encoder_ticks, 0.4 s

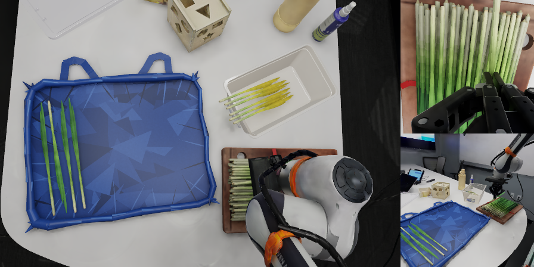R joints -5 1 -8 -148 0 150 71, 432 -103 131, 0 -1 -100, 100 9 0, 7. Camera 435 198 853, 17 -15 -97, -1 -99 15
1986,2055,1960,360,2043,3754,2858,7

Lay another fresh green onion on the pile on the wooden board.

1968,2173,1960,381,2094,3843,2854,0
